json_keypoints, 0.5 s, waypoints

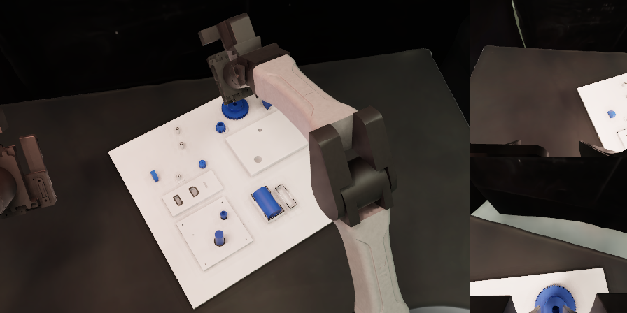R 550 -135 59, 61 13 -78, 22 -98 0, 27. L 340 245 219, 75 0 -66, -1 -100 -1, 72. Camera -4 -3 809, 47 -12 -87, -25 -97 0
{"right": {"points": [477.1, -150.5, 152.6, 544.9, -111.7, 58.5, 555.1, -157.6, 58.8]}, "left": {"points": [249.2, 244.9, 298.2, 339.4, 199.4, 218.7, 340.0, 291.3, 219.9]}}

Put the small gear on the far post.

{"right": {"points": [475.8, -154.0, 148.1, 542.7, -117.2, 52.7, 552.2, -162.8, 53.1]}, "left": {"points": [249.0, 244.9, 298.2, 339.2, 199.3, 218.9, 339.9, 291.3, 220.1]}}
